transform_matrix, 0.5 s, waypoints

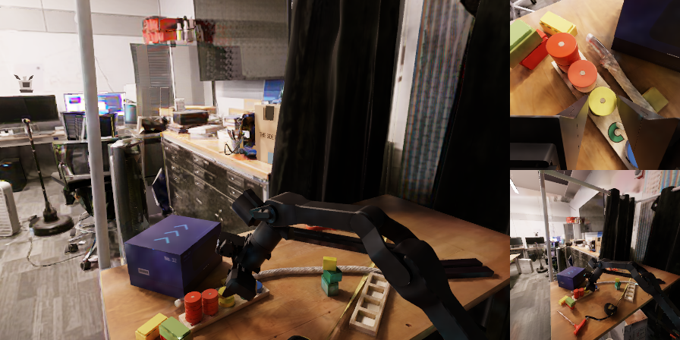R 562 82 52, 41 40 -82, 70 -72 0, 33. Camera 51 462 506, 71 -65 -27, -68 -73 -2
matrix: 0.587 0.697 0.412 0.562 0.571 -0.717 0.400 0.082 0.574 0.000 -0.819 0.052; gripper: 0.033

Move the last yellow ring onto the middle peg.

matrix: 0.583 0.700 0.412 0.562 0.573 -0.714 0.402 0.082 0.576 0.002 -0.818 0.042; gripper: 0.027
